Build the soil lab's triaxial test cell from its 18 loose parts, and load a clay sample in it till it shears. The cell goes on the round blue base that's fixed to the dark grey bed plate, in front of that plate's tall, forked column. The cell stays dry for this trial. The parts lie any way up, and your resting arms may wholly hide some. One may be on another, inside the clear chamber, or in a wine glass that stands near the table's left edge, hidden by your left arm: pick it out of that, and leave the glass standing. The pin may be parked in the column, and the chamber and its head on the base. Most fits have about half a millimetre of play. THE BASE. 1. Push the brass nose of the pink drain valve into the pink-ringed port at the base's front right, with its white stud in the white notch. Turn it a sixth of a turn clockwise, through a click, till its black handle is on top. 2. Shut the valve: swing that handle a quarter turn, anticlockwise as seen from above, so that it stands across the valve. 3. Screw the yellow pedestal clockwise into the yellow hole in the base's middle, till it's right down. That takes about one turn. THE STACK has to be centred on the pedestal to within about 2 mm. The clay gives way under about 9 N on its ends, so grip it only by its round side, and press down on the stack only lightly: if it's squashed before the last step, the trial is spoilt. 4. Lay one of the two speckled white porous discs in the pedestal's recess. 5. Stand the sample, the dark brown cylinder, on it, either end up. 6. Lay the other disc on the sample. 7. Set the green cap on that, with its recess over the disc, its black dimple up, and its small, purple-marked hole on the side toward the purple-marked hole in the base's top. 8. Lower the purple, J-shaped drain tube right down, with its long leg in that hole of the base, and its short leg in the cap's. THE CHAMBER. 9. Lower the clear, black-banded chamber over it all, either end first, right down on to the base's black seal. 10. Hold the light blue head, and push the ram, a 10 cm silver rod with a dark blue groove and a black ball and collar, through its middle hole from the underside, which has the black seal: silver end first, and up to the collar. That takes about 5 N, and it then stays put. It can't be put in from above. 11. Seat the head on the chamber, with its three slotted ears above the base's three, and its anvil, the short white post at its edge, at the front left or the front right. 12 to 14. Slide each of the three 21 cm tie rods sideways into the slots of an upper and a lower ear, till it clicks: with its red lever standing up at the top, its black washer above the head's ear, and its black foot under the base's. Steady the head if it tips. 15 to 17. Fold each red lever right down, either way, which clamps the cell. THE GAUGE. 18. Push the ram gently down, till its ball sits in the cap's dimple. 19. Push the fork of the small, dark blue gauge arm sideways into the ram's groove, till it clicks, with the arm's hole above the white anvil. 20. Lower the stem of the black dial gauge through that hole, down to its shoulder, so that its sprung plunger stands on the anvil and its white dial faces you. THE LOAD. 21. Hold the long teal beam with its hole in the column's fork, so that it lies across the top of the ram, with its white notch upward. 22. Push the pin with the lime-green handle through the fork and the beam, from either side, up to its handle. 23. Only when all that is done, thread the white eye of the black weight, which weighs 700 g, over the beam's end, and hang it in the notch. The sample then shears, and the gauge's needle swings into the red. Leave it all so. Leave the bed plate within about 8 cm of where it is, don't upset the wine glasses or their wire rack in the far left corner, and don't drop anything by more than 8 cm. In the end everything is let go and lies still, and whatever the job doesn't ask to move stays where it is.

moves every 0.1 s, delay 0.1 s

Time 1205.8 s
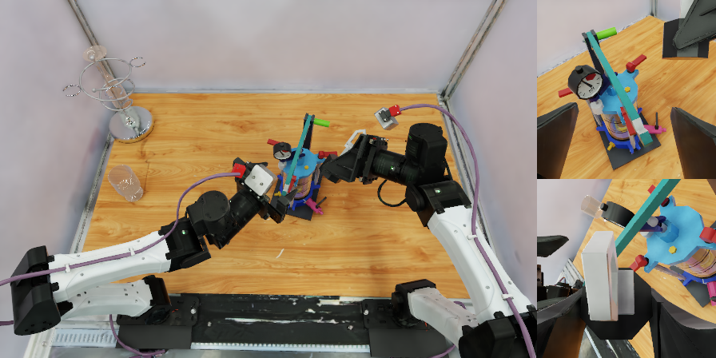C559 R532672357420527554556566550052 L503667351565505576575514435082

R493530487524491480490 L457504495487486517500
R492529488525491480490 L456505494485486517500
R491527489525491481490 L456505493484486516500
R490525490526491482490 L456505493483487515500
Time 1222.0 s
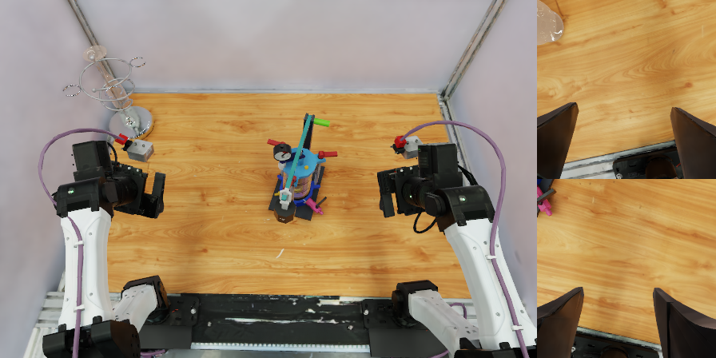C559 R572691346487579559598500521065 L424693351515582555596501472082

R500506498496499500500
R500506498496499500500
R500506498496499500500
R500506498496499500500
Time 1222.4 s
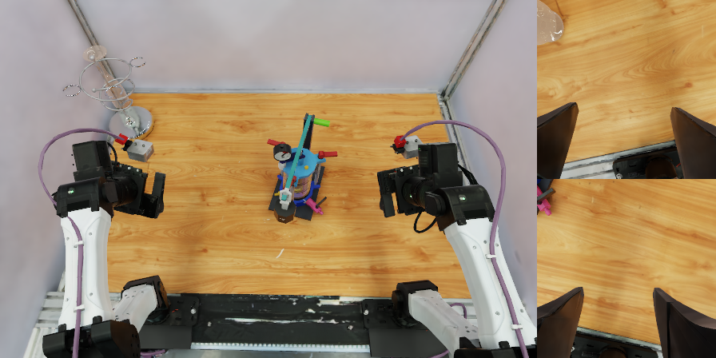C559 R572691346487580559598500522065 L424693351515582555596501472082

R500504497497500500500
R500503497
R500502497
R500501497
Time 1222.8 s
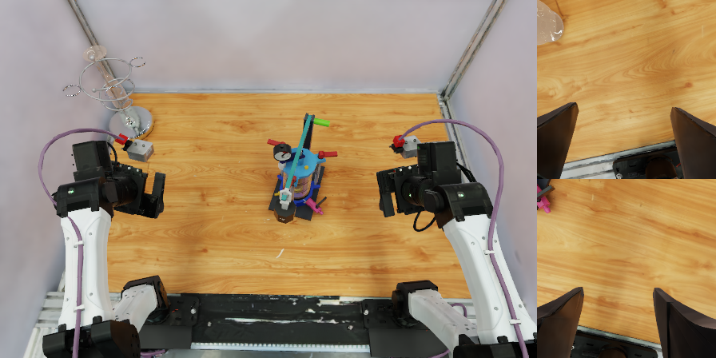C559 R572692346487581557597500522065 L424693351515582555596501472082

R500501498
hold
hold
hold
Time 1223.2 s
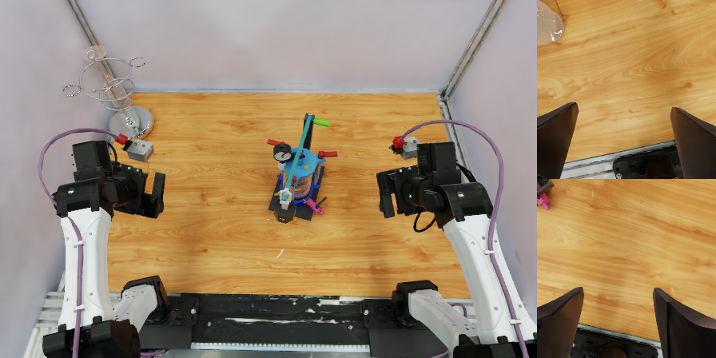C559 R572692346487582556597500522065 L424693351515582555596501472082

hold
hold
hold
hold
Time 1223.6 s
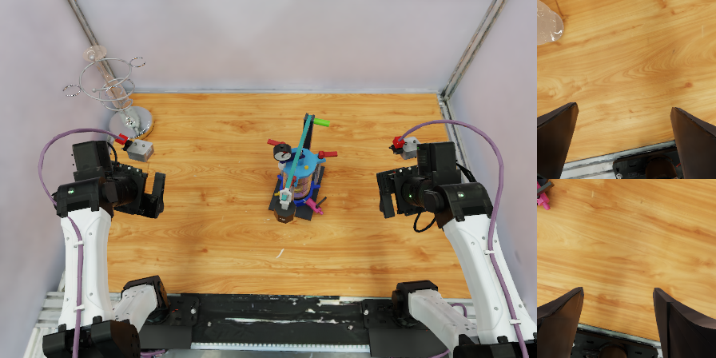C559 R572692346487582556597500522065 L424693351515582555596501472082

hold
hold
hold
hold
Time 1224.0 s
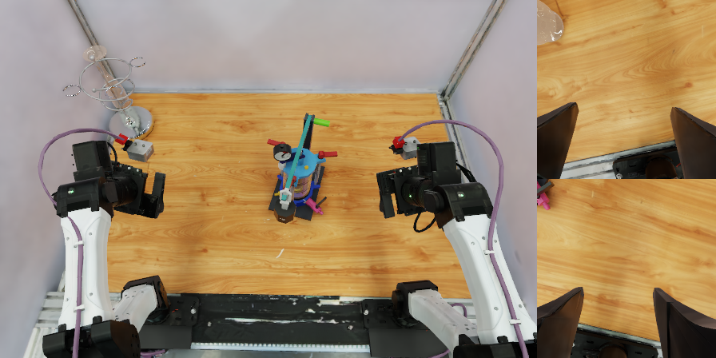C559 R572692346487582556597500522065 L424693351515582555596501472082

hold
hold
hold
hold
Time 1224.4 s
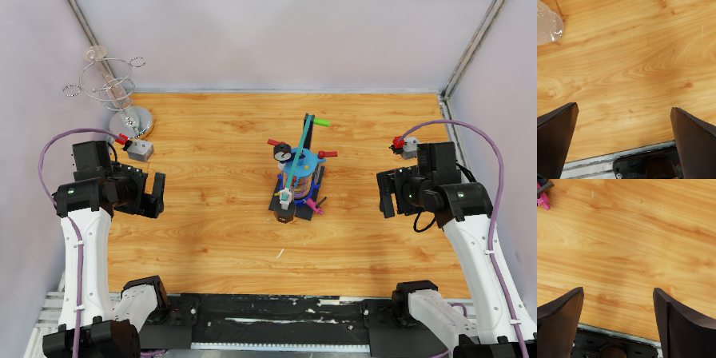C559 R572692346487582556597500522065 L424693351515582555596501472082

done
